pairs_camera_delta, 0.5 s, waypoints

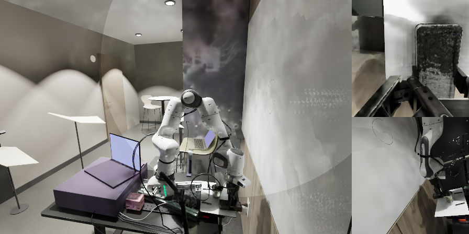R 322 521 1019, -3 97 23, 13 -22 97, 51. Camera 798, 0 -98 -22

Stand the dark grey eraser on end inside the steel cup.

position x=-2 y=-3 z=+1 rotation rx=+0.3 ry=+0.4 rz=-0.1 grip=-40
